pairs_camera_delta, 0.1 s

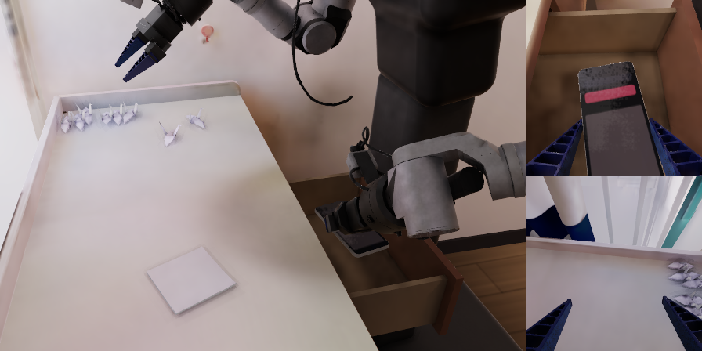R -292 -220 963, -73 69 3, -40 -46 79, 103. L 167 94 886, -18 23 96, 97 -12 21, 78. Camera 516, 0 -85 -53

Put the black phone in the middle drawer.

L: position x=+1 y=+23 z=+12 rotation rx=-0.1 ry=-0.1 rz=-0.6 grip=-40
